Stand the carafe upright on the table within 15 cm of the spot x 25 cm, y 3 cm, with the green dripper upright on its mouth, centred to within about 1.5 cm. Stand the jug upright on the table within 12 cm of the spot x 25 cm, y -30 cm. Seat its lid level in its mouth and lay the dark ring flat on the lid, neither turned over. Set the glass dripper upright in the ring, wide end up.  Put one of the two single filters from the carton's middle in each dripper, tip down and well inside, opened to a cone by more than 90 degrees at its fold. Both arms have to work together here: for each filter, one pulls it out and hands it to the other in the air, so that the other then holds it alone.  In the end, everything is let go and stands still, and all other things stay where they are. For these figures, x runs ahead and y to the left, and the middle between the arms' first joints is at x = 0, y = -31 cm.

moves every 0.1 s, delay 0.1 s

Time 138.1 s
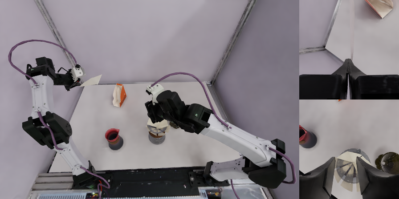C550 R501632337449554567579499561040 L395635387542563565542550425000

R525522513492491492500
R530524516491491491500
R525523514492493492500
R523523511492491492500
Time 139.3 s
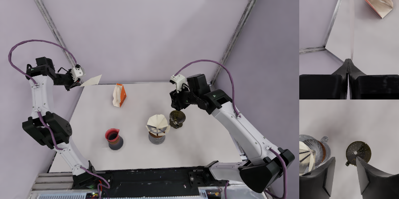C550 R532639354455566560577495564040 L395635387542563565542550425000

R519543506489491496500
R525549507489491496500
R521546506489493496500
R518549504489492497500
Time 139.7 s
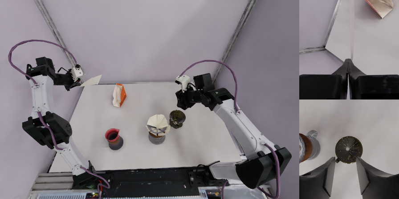C550 R541645358456569557576494565040 L395635387542563565542550425000

R514547502490492498500
R515547502490492499500
R514544504491494500500
R508538503492493500500
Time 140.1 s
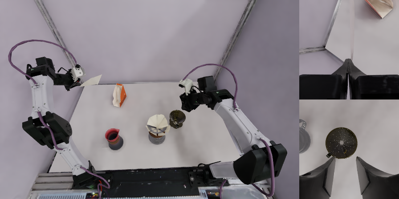C550 R548653360458574553574494567040 L395635387542563565542550425000

R505534502493493501500
R503531501493494501500
R502531500493495502500
R501531499492495502500
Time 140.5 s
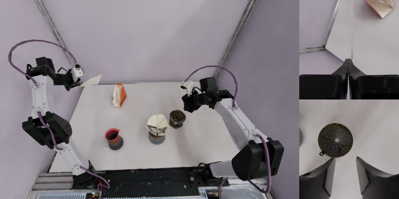C550 R552657361459575552573493568040 L395635387542563565542550425000

R501530499492495502500
R501529499492495502500
R501530498492496502500
R499528497492496503500
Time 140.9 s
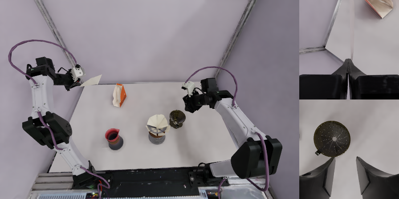C550 R554660362459576551572493569040 L395635387542563565542550425000

R497527496492496503500
R496524497493496503500
R495524496493496503500
R495524496493496503500
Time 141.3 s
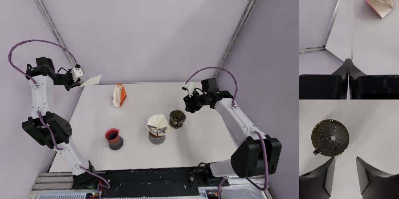C550 R555661363459576551572492569040 L395635387542563565542550425000

R495523495492496504500
R496520496493497503500
R497512497496498502500
R497504497
